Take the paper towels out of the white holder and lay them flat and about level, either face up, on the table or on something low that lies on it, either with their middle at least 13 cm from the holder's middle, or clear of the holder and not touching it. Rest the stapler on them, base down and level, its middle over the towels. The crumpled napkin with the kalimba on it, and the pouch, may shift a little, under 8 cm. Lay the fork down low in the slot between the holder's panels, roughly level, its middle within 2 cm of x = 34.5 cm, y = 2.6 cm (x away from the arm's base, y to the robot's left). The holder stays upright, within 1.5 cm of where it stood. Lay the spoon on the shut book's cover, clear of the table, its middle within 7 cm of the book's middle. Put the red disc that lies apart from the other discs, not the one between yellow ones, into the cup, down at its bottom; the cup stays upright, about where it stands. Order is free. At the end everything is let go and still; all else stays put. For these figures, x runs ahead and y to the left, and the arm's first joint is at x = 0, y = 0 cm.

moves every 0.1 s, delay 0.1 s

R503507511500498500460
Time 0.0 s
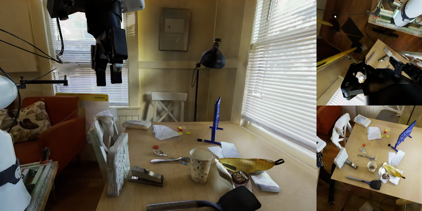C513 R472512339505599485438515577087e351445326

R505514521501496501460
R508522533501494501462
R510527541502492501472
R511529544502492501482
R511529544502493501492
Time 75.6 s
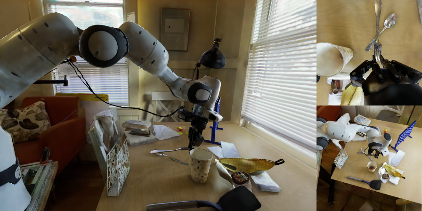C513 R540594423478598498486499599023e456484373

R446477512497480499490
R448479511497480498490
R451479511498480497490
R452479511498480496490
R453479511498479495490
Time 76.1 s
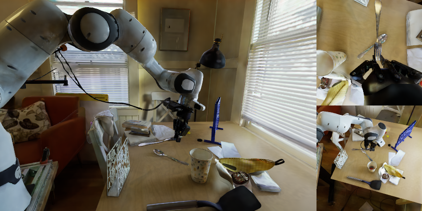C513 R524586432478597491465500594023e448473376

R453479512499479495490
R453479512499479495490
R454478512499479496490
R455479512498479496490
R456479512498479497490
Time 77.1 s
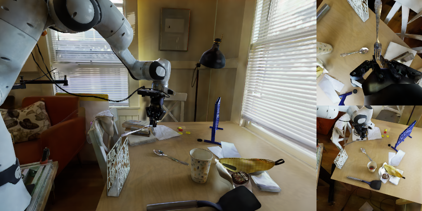C513 R493574449485597480427502568023e432459379

R457483510496475499490
R457488510496473499490
R461500509495472500490
R465510508495472500490
R476525503495473500490
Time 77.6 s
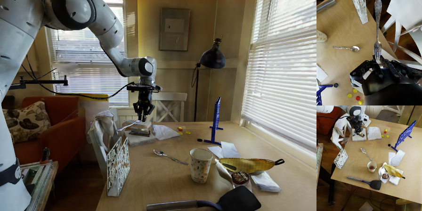C513 R477571457489596473410502544023e427457382

R486535500496476501490
R495532498497482500490
R501532499498485500490
R503528501500486499490
R504525504500487499490
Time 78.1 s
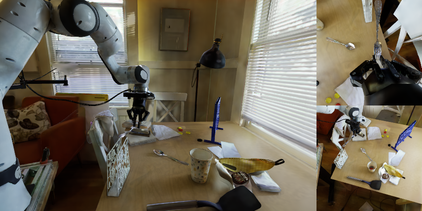C513 R471582456492593464402500521023e428461386

R503522505501488499490
R503515507501490498490
R503511505502492498490
R503508504502493497490
R503507502502493497490
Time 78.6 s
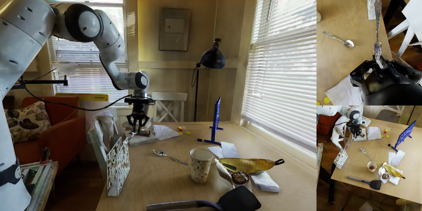C513 R471588455493592463401498514023e430464388

R503508500502493497490
R502509498502493498490
R501510497501493498490
R501508497502493497490
R502506498502494497490
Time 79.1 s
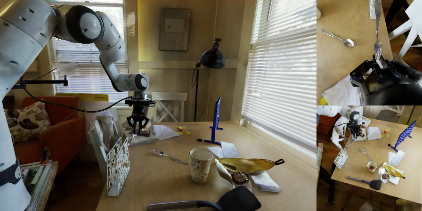C513 R471590454494592462401498511023e430465389

R502503500502495497490
R502502500502496497490
R503501501502496497490
R503501501502496497490
R501501500502496498490
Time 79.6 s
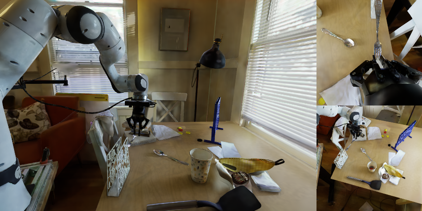C513 R472591454495592462400499509023e430465389

R499499499502498499490
R498498499
R498495498
R499495498
R499496499
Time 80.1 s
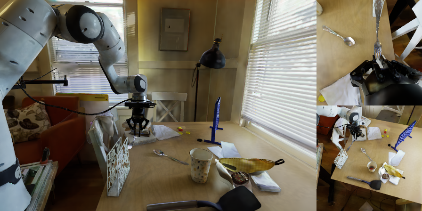C513 R472592454497593463400500506023e430464388

R500498499
R500500500
hold
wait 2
R497504500505500499490
R493508499510500499490
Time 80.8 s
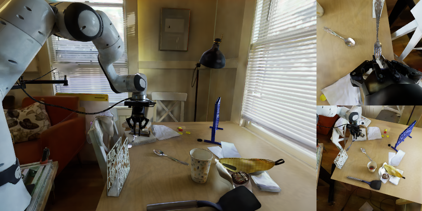C513 R472591454498593464400500506023e430463387

R491508491511501499490
R489505482511501499490
R490502471507501500490
R491499464504501500490
R492499460
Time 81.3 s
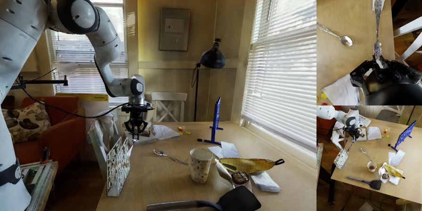C513 R470596450499597475400501506023e429458382

R493500460
R494502460
R495503461
R496504461
R498504461
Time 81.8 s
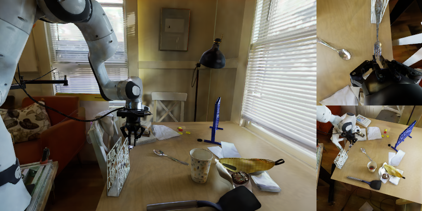C513 R468598436498597477400500507023e427453375

R499504460
R501504460
R501503461
R501503461
R501503463
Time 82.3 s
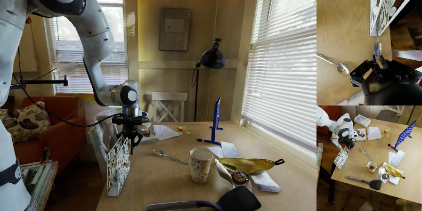C513 R466602422497597477400499507023e425450370

R502502467
R503501473
R504500479
R504500483
R504500486
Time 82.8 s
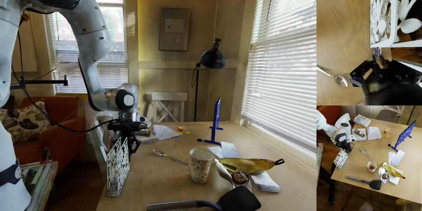C513 R465604411497597477400499507023e424448367

R505499489
R506500491
R506501492
R506502492
R507502493
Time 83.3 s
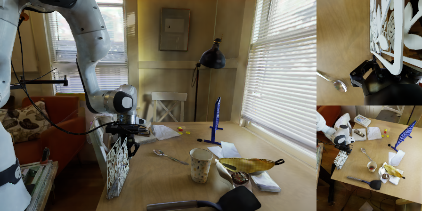C513 R464605407498597477400499507023e424448366

R507501495
R507499497
R507499498
R507499498
R507499498
R507499498
R506499499500500499515
